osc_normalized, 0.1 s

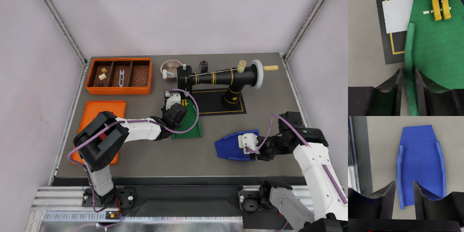R 161 -246 114, 15 59 -80, 98 1 19, 29. L 351 58 23, 76 -5 -65, -6 -100 0, 20. Camera -100 10 858, 49 4 -87, 2 -100 -4

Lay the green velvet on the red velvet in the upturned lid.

[0.000, 0.000, 0.000, 0.000, 0.000, 0.000, 0.40, 0.000, 0.000, 0.000, 0.000, 0.000, 0.000, 0.97]
